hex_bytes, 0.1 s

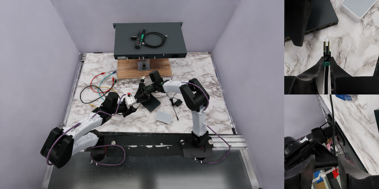R -39 835 436, -91 35 -24, 39 91 -15, 39. L -53 841 362, 84 46 30, 36 -5 -93, 10. Camera 933, 0 87 49, 100 0 0

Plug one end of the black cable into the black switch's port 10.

7FC81D7D17938748405617FC8988448AF7D87D9FFF
